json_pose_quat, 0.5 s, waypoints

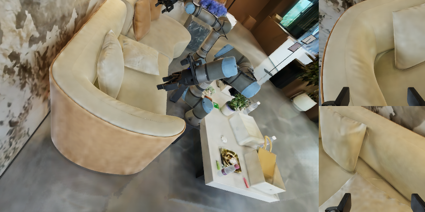R 627 -252 879, 49 56 -67, 75 -66 0, 85. L 505 643 873, 62 -13 -77, -29 -96 -7, 80. Camera 666 1246 1328, -25 -69 -68, -89 -10 44
{"right": {"position": [0.627, -0.252, 0.879], "rotation": [0.167, -0.833, -0.376, -0.370], "gripper": 0.085}, "left": {"position": [0.505, 0.643, 0.873], "rotation": [0.014, 0.930, -0.148, 0.337], "gripper": 0.080}}

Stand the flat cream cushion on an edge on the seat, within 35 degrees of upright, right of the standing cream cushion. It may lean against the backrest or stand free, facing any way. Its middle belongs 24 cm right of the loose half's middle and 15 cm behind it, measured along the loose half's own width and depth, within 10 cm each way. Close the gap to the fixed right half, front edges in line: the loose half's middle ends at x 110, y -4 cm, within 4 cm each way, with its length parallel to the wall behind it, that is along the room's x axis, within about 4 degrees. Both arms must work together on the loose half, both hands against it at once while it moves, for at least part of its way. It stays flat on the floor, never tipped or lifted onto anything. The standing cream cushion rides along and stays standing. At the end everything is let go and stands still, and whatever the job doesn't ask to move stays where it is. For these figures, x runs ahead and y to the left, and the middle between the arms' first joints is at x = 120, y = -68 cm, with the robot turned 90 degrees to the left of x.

{"right": {"position": [0.626, -0.251, 0.880], "rotation": [0.168, -0.834, -0.375, -0.369]}, "left": {"position": [0.508, 0.627, 0.882], "rotation": [0.016, 0.932, -0.105, 0.345], "gripper": 0.085}}
